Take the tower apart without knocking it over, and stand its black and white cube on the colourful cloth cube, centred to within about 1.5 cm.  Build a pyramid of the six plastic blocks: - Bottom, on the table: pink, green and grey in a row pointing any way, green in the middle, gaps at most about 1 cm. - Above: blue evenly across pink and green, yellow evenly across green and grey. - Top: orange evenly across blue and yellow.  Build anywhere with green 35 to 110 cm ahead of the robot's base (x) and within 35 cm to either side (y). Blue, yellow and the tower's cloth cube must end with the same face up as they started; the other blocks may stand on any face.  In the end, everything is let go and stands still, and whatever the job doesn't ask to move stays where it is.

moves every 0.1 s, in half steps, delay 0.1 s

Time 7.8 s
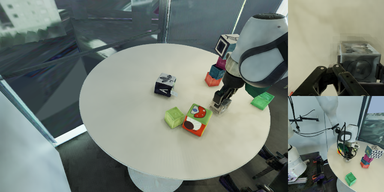C546 R582624357501600500419500442050e620476284

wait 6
R500502498
R500508498
R500510498
R500514498
R500512500
R500510500
R500508502501502502537
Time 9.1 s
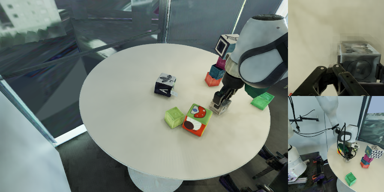C546 R583625356501600500419500442050e620476284

R498506501501502502537
R500506502502500500537
R500506498500500500532
R500504498500500500523
R500502498500500500514
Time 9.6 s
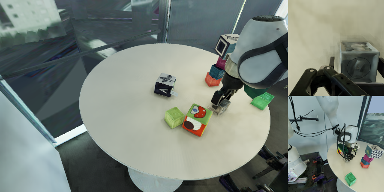C546 R582626357500600500418500443077e620477284

R500502498500500500506
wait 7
R500484500
R500468500
R500430500
R500394500
R531360499498498500500
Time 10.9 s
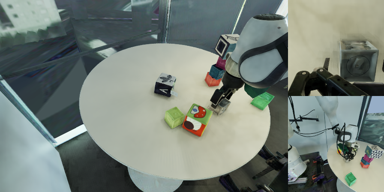C546 R582623357499600501418500443087e621476283

R559340502499496498500
R614370506499492498500
R658410511497490497500
R685470509497490497500
R692512506495488497500
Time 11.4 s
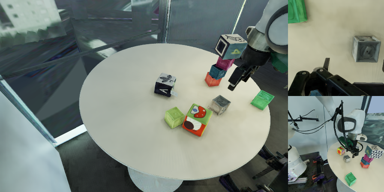C546 R599602362499600502420500440087e631469271

R669538505495488497500
R646548508497488497500
R612552512500490498500
R589554515500492498500
R559548512
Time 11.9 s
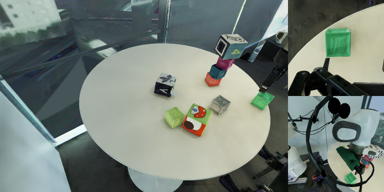C546 R626608363500600500423500437087e636469272

R540542512
R522526509
R510512509
R506502508
R504496509
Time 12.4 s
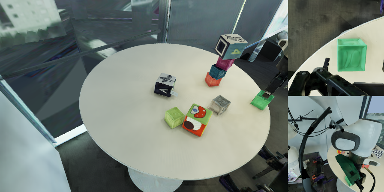C546 R632615363501600500423500436087e636471278

R504496509
R504496509
R504496507
R503498507
hold
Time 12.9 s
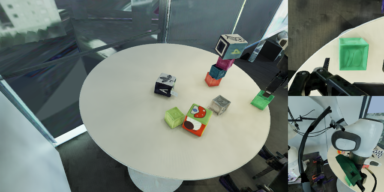C546 R633615365500600501424501435087e636471278

hold
R496502499
R497502497
hold
hold
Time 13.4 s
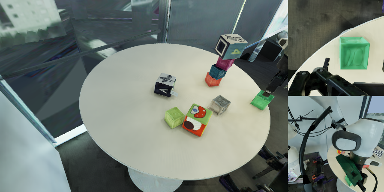C546 R633615365500600501424501435087e636471278

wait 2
R502518500
R501536502500498502500
R501562502
R501580504
R501566506
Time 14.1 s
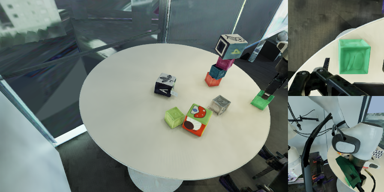C546 R633619364499600499424499435087e635472281

R498544508
R498520510502498499460
R497504512504498501460
R498496510504498501460
R499498504504498501460
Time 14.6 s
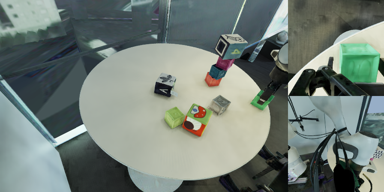C546 R633626365500600499425500434071e633476287

R500500500502500500460
R503500497500500500460
R501500496500500500460
R501500496500500500460
R501500496500500500460
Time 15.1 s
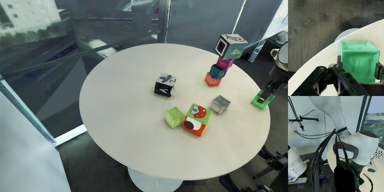C546 R633626365500600500425500434050e633475287

R501500494
R501500494
R501500494
R501500494
R501486494
R501472494
R495438495
R489406495
R462370485
R437346473498506500490
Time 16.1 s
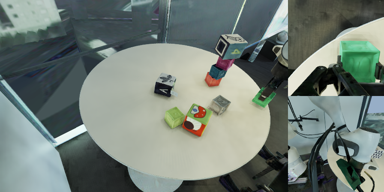C546 R632620366500600501426500433050e635473282

R407338457498508500490
R389340447498508500490
R377352446497510497490
R372362449497510497490
R365378470497510497490
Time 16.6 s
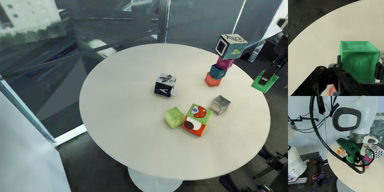C546 R614594361498600501425500434050e637466262

R362390494497510495490
R355418529497512495490
R350444559495512495490
R359502582493512494490
R368554596491512496490
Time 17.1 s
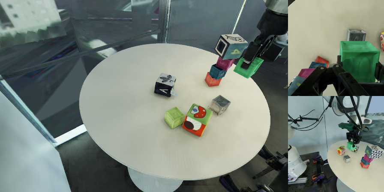C546 R585576362498600504422501437050e634467260

R394616590491512496490
R414654578491512496490
R435668559495512497490
R451666542497510497490
R468642521499510498490
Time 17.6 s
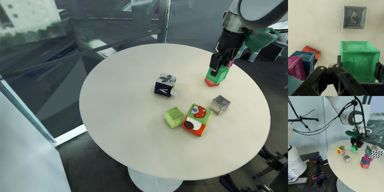C546 R573597372500600501420500439050e623473279

R480620508498508500490
R490592498500506500490
R496572491500506500490
R499552487500506500490
R499538487500506500490
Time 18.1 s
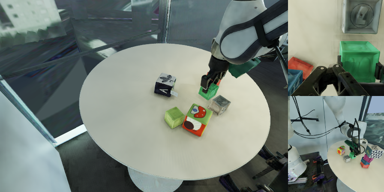C546 R572619372500600500420500440050e617481290

R496520493500506500490
R492508498500506500490
R491502502500506500490
R491500502500506500490
R491500502500506500490
R491500502500506500490
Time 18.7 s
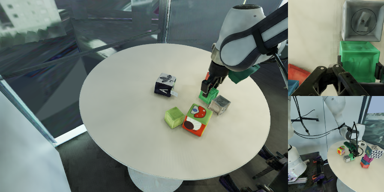C546 R573623371500600500420500440050e617482291

R491500502
R491500502
R491500502
R495500505
R499500506
